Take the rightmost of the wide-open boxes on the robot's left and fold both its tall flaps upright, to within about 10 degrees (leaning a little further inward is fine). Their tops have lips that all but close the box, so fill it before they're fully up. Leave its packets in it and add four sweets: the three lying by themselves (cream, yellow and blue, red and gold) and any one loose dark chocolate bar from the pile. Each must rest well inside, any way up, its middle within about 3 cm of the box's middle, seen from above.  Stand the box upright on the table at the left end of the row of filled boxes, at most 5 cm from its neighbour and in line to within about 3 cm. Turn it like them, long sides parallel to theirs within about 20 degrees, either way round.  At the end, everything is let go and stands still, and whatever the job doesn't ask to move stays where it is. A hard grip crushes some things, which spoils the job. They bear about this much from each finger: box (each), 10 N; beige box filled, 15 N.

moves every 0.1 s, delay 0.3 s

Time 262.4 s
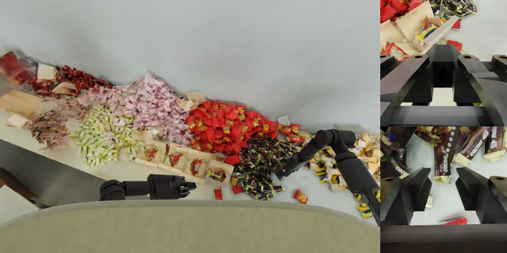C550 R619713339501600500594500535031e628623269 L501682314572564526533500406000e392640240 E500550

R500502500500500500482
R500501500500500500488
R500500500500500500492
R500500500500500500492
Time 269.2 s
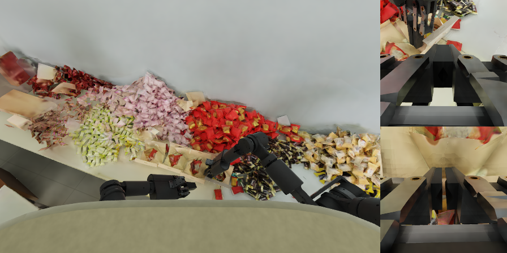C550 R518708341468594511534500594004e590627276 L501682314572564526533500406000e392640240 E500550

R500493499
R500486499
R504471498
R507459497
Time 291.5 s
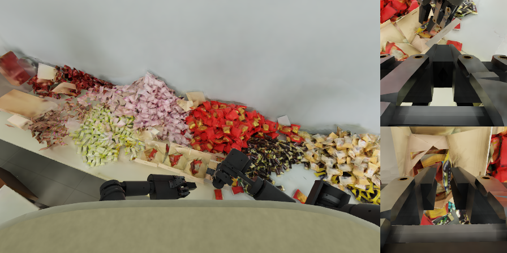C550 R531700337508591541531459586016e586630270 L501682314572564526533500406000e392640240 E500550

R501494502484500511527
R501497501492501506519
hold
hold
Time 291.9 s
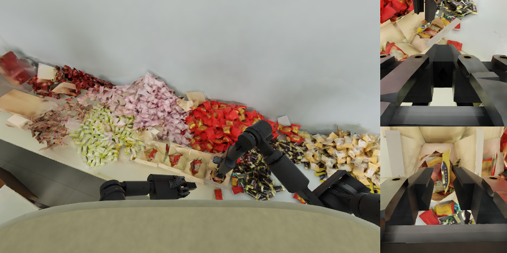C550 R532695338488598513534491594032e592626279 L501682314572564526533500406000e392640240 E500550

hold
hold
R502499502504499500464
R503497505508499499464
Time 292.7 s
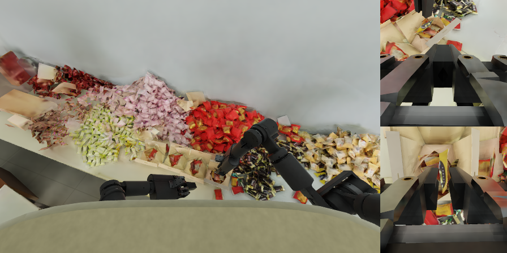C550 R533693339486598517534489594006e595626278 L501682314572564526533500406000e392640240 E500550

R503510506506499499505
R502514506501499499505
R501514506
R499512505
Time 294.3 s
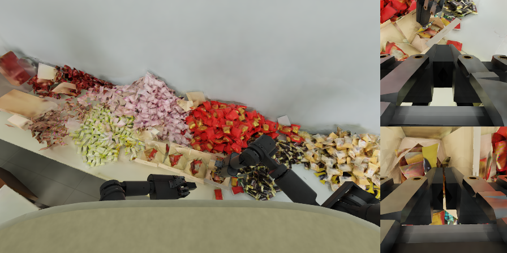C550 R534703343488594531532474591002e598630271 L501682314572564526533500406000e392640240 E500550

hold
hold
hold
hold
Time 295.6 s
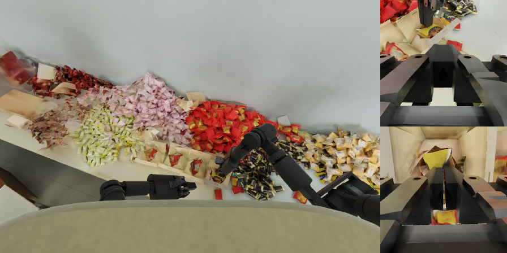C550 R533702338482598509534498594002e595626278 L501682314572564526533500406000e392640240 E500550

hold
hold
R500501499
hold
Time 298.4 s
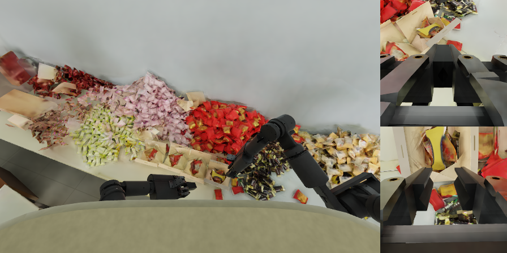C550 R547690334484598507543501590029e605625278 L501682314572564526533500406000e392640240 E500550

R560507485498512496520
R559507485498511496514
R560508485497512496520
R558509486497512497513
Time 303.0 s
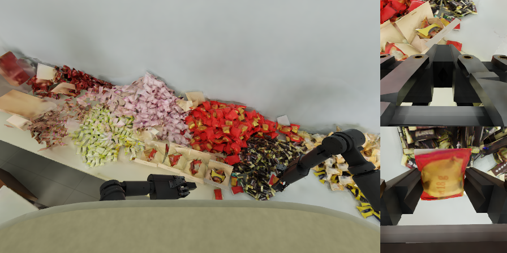C550 R594692323491599505560502580045e637622260 L501682314572564526533500406000e392640240 E500550

R440493514503488506490
R442495514504488506490
R441498514503492504490
R438500515501496502490
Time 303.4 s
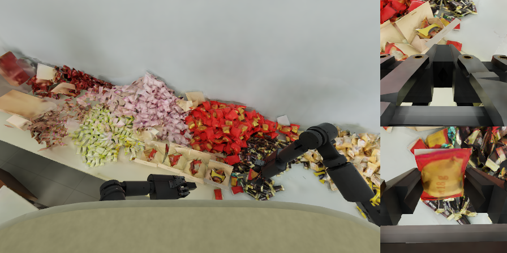C550 R569689329482598507544501590045e624625269 L501682314572564526533500406000e392640240 E500550

R445501514
R450503512
R465503507
R478501504
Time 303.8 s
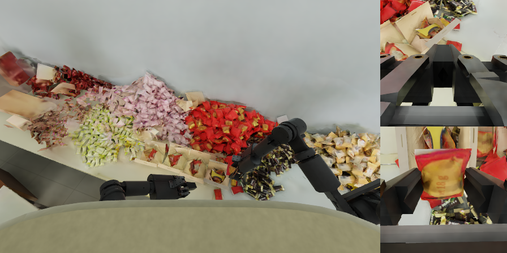C550 R544689335477597508534501594045e608626276 L501682314572564526533500406000e392640240 E500550

R490500503
R497500501
hold
hold
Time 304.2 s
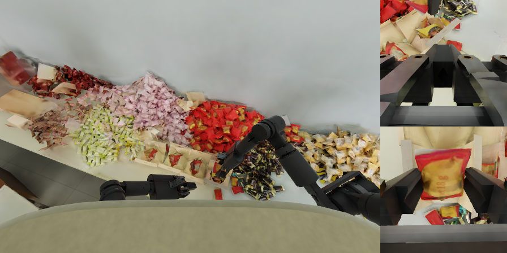C550 R532691338476597508534501594045e597625280 L501682314572564526533500406000e392640240 E500550

hold
R500506500
R499513499
R502522498
R504529498
R504524497
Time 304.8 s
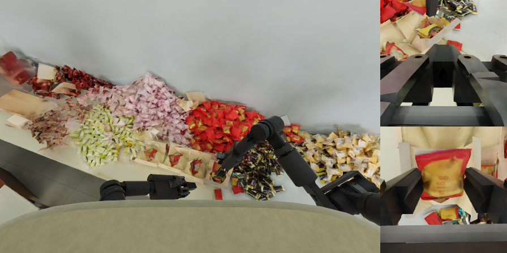C550 R531692338476597508534500594045e596625280 L501682314572564526533500406000e392640240 E500550

R503516498
R502508499500499500514
R501502499500500500509
R500500500500500500507
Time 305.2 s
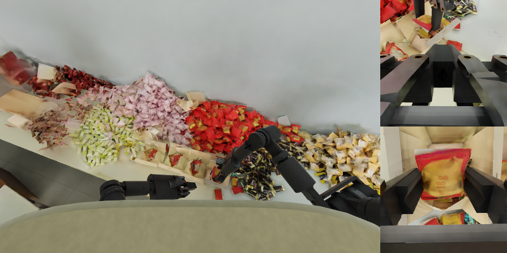C550 R532702337476597508534501594045e597627277 L501682314572564526533500406000e392640240 E500550

hold
hold
hold
hold
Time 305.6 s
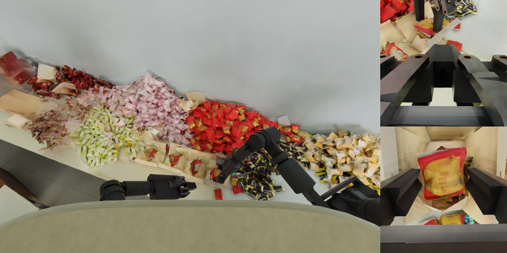C550 R532703337476597508534501594054e597628276 L501682314572564526533500406000e392640240 E500550

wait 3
R500494500
R501488499
R502477499
R503467499
R502473500
R502483500
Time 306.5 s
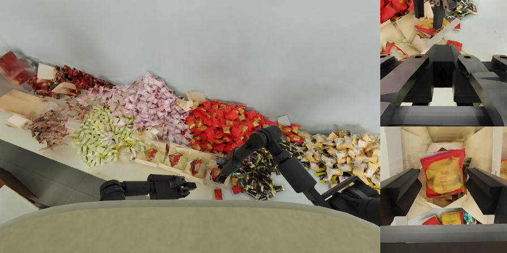C550 R532699336476597508533501594054e597627277 L501682314572564526533500406000e392640240 E500550

R501492500
hold
hold
hold
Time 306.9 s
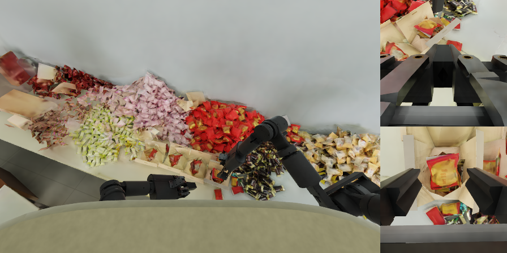C550 R533690336476597508533501594054e599626279 L501682314572564526533500406000e392640240 E500550

R502500505501500502466 L505503499
R504501509501500503466 L510507499
R510502519502500505476 L518512499500502500500
R514502527503500508500 L526516498
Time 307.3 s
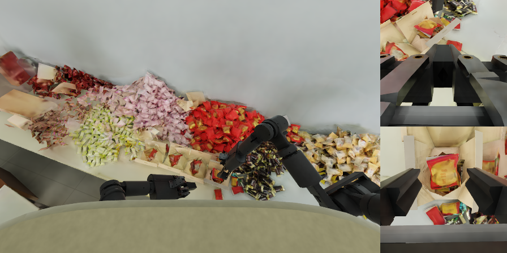C550 R533689337476597508533500594049e599625280 L501682314572564526533500406000e393640240 E500550

R518503533503501510506 L532521498500503500500
R519504537504501511500 L535523499500504500500
R512509530503501508500 L532521501
R506515520502501505500 L529523501500502500500
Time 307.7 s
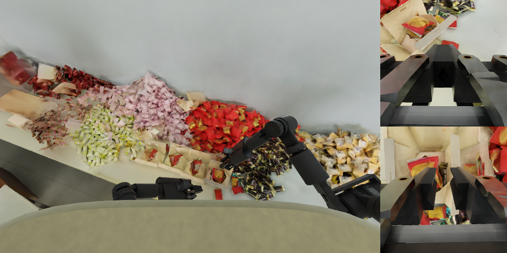C550 R538690346466593512533500594017e604625279 L510689313572565523531499405000e399640241 E500550

R499519512501501503500 L522521504
R495522507 L514518506500501500500
R495518503 L508514506
R496513501 L504512506
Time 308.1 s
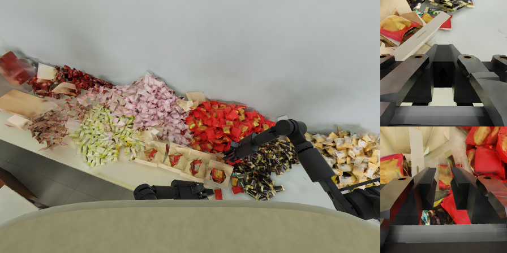C550 R543695358457589516534500594018e607624280 L523699313573565520527500404000e408639246 E500550

R497507498 L504505508e501497515
R497502494 L504500510e500497516
R497500491 L504497513
R497499490 L505493514
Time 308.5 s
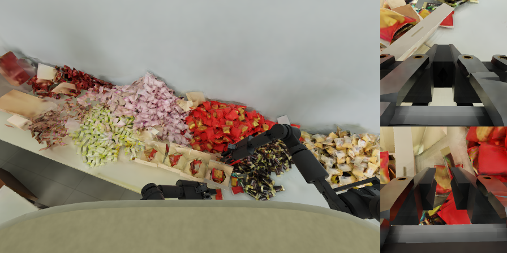C550 R541701359456588516535500594018e604625280 L526705315573565520527499404000e411638251 E500550

R496498490 L506494515
R496499490 L506496515
R496499491 L504497513
R497500492 L504498512
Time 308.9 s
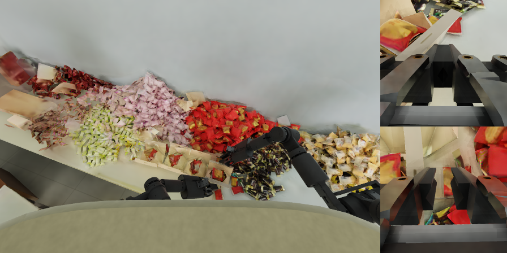C550 R538701355456588516534500594018e605627277 L528703321574565520527500404000e412637257 E500550

R498501496 L502499507e500496511
L501499502e498498507
hold
hold
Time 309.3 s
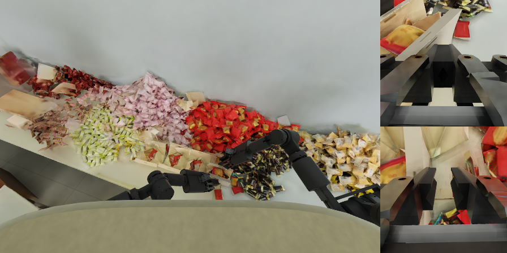C550 R537700352456588516534500594018e605628275 L530702326573565520527500404000e414635262 E500550

hold
R500500498 L501500503
R499500496 L502500507
R499500498 L502500505
hold
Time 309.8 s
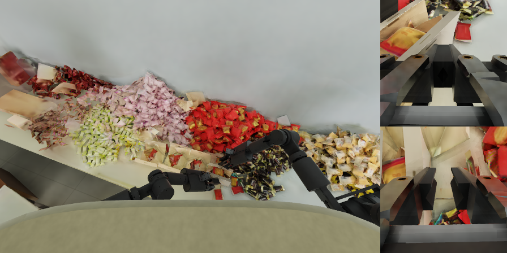C550 R537700352456588516534500594018e605628275 L530702327573565520527500404000e414634264 E500550

hold
hold
R500501499 L501500501
R499500498 L501500503
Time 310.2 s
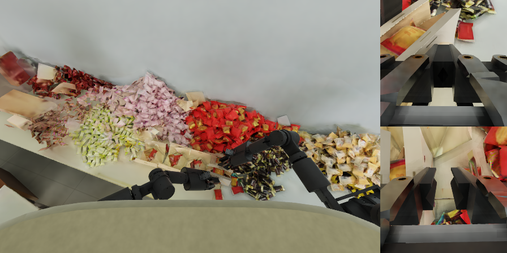C550 R537700351456588516534500594018e605628274 L531702328573565520527500404000e414633265 E500550

L500500502
hold
hold
hold
R502497505 L498497496
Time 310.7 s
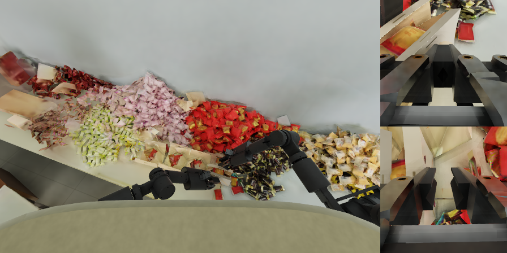C550 R537700351456588516534500594018e605628274 L531702328573565520526499404000e414633266 E500550

R505494511 L496494491
R501481504499500498540 L485490484
R498470495499499496540 L476486480499499500500
R496484486497499488540 L470483482499498500500
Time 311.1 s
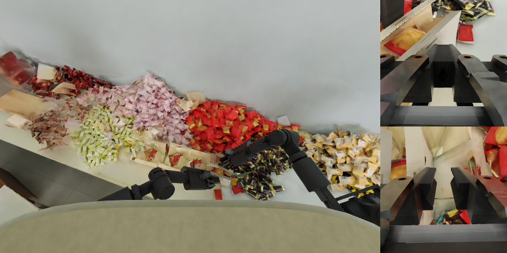C550 R537700352456589516534500594018e605628275 L531700328574564521527500404000e413634264 E500550

R494500478494500481529 L465484483500498501500
R491504477493499481517 L464484484500497501500
R490505477493499482509 L465483484
R493505481495499485500 L466484485500498500500e480504470
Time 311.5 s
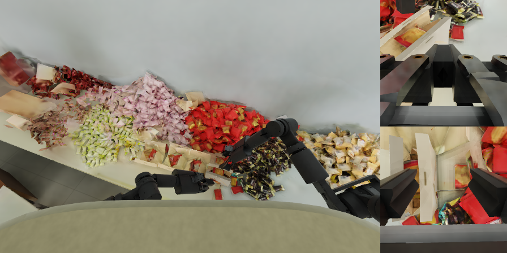C550 R537693348468594511535500594064e602624280 L521692322574564522529500404000e404638255 E500550

R494503486497499489500 L467485485500497500500e483503469
R496501494499500495500 L477491487
R498499500 L485494493
L493498497
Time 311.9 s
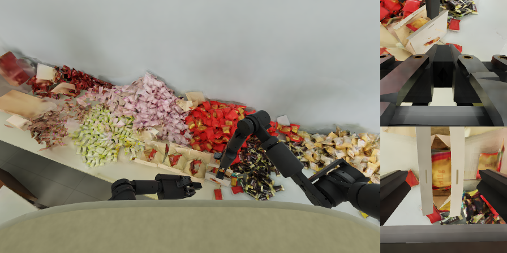C550 R534695339492600502534501594075e588621286 L506685315573564525532500405000e394640245 E500550

Le503501496
Le504501497
hold
hold
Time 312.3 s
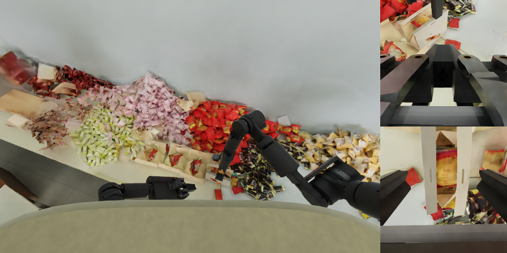C550 R534695337495600501534501594075e586620287 L500682313572564526533500406000e389640240 E500550

hold
R501507501
R502513503
R502522502
R501529500
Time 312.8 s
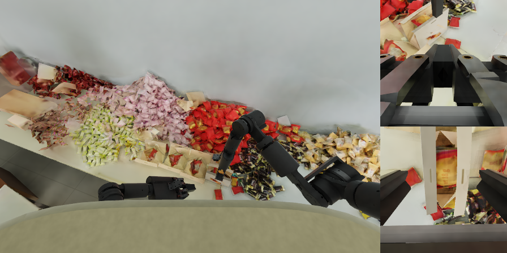C550 R533696338495600501534500594075e586620287 L500683313572564526533500406000e390640240 E500550

R501525499499501500487
R500518500500500500487
R499509500500500500489
R499502500
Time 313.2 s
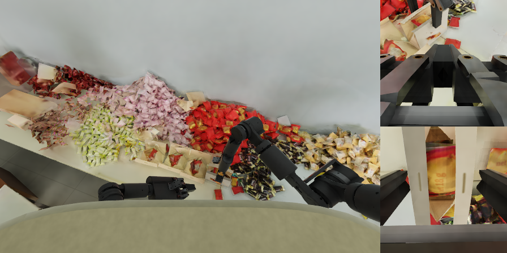C550 R535705338495600501535500594074e586621285 L500683313572564526533500406000e390640240 E500550

R500501500500500500496
hold
hold
hold
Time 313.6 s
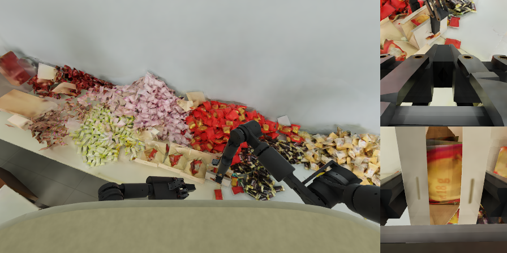C550 R534709338495600501535501594060e585621285 L500683313572564526533500406000e390640240 E500550

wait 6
R500493500
R500486500
R501474499
R501464499
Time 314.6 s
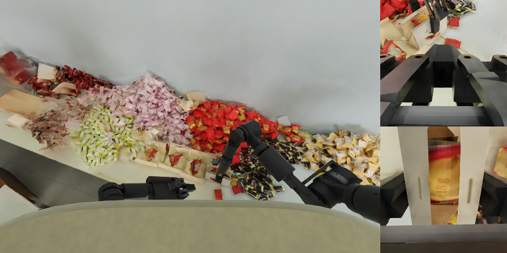C550 R534708338496600501535501594059e585621285 L500683313572564526533500406000e390640240 E500550

R509464496500501500500
R516465492500502500500
R531477484500507500500
R544489476500512500500
